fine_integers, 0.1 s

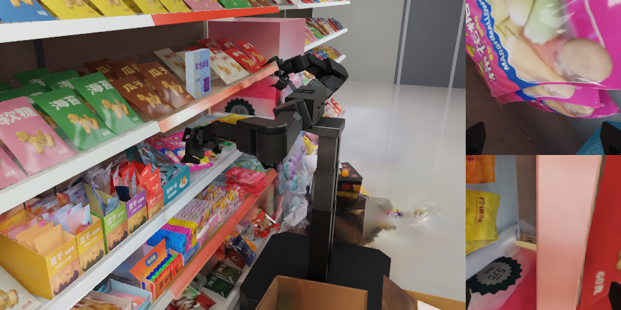R 262 -296 282, 92 0 -40, 40 3 92, 99. L 369 368 98, 80 -29 -52, -25 63 -73, 84. Camera -393 1723 644, 36 -87 -34, -92 -38 0
26201,-29610,28212,14748,15241,9691,9949,36885,36779,9758,-7557,20988,-7948,8448

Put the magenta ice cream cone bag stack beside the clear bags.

26201,-29610,28212,14748,15241,9691,9926,37148,35502,10196,-7658,21440,-8745,7994
